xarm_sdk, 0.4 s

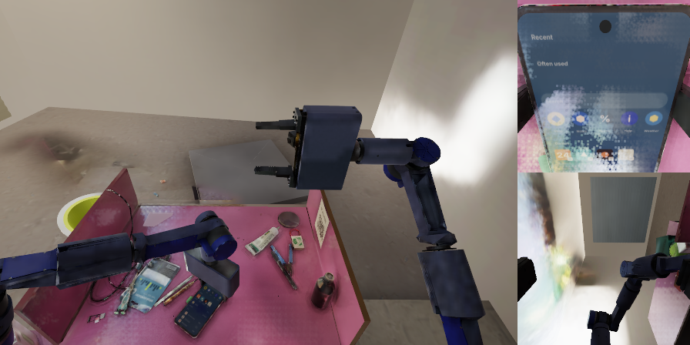R 660 -15 490, -1 100 -1, 0 -1 -100, 82. L 665 104 15, 0 1 -100, -52 -86 -1, 76. Base. Camera 292 -1 710, 81 -2 -59, 0 -100 3
right.set_servo_cartesian([659.9, -14.7, 489.7, -90.6, -0.2, 0.8])
right.set_gripper_position(850)
left.set_servo_cartesian([664.7, 103.6, 14.5, -179.3, 0.5, -31.0])
left.set_gripper_position(784)
base.move(0.0, 0.0, 0.0)

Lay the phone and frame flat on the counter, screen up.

right.set_servo_cartesian([660.0, -14.4, 489.7, -90.5, -0.2, 0.8])
left.set_servo_cartesian([664.9, 103.3, 10.8, -179.4, 0.4, -31.2])
left.set_gripper_position(659)
